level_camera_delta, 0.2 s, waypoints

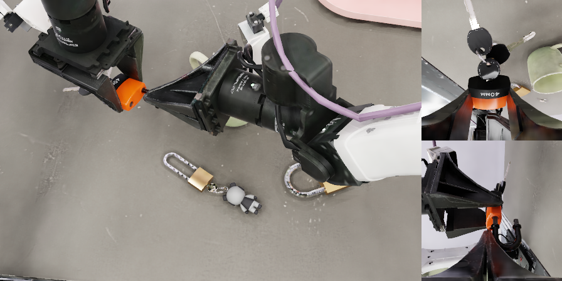R -71 554 370, -85 20 49, 21 98 -5, 0. L -122 569 385, 2 100 -2, 50 1 87, 43. Camera 728, -1 88 48, 100 1 0

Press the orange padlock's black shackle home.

R529495484517495489500 L497500503502500503457
